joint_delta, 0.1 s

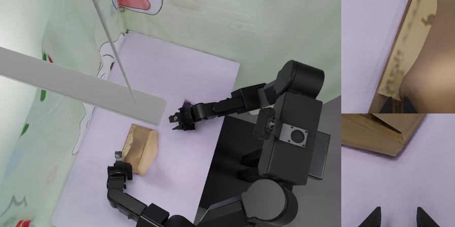R joints -5 8 34 -109 -8 -5 66, 371 -13 55, 57 35 -74, 53 -85 1, 32. L joints 50 -33 -54 50 35 -58 -31, 535 221 24, 20 -52 -83, -94 -34 -1, 10. Camera 299 258 1334, 8 -24 -97, -95 -32 0

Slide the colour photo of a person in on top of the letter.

R556520483427514474491499 L498504496495501496496499
